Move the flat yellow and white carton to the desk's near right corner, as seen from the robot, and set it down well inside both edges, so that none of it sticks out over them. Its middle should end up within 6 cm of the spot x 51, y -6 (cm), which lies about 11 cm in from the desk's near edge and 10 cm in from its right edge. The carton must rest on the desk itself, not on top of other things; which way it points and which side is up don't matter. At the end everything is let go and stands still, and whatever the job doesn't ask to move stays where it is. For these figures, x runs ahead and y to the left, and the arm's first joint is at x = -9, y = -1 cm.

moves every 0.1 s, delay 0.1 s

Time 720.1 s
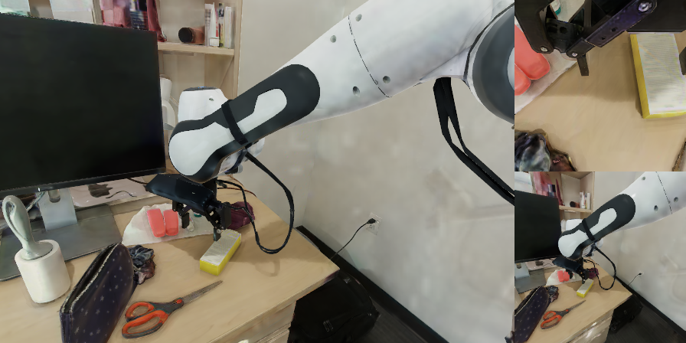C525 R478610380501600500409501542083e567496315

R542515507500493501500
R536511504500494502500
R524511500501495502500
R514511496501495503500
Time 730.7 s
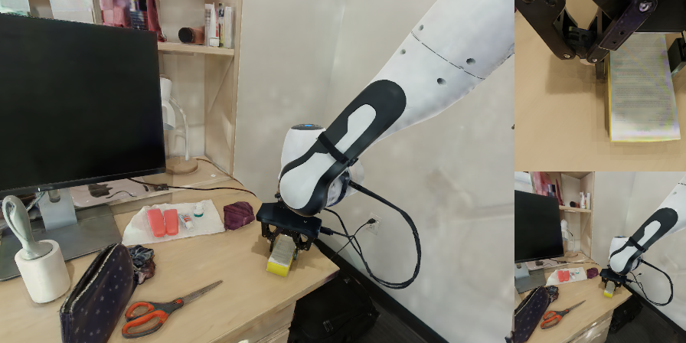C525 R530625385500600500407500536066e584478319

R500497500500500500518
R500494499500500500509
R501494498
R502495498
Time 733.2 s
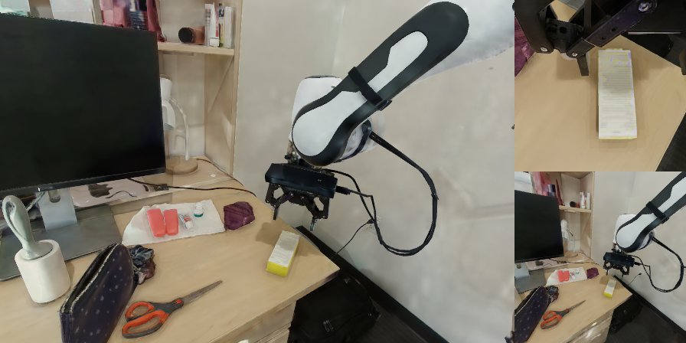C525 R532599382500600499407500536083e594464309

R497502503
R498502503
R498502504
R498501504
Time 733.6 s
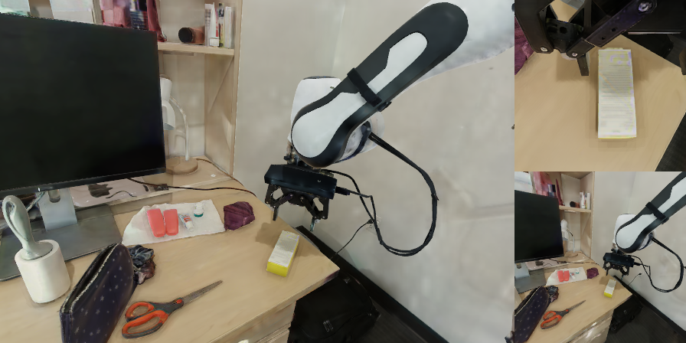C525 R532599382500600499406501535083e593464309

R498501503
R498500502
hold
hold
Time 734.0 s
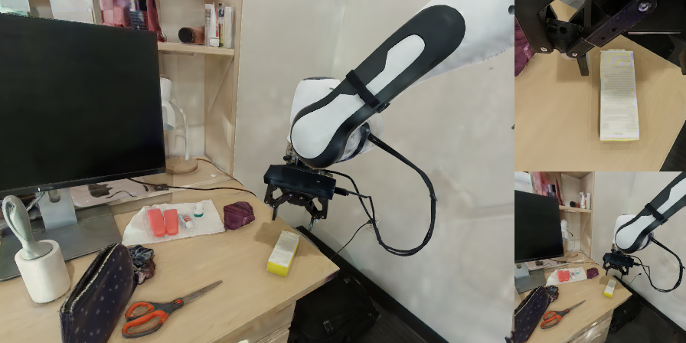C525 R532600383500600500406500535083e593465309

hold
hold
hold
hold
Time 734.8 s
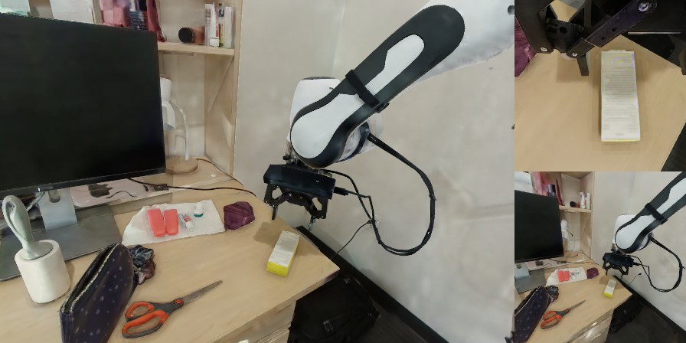C525 R531600383500600500406500535083e593465309

hold
hold
hold
hold
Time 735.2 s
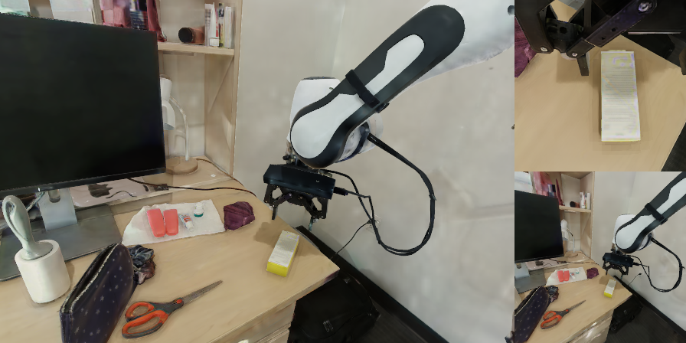C525 R531600383500600500407500536083e593465309

done
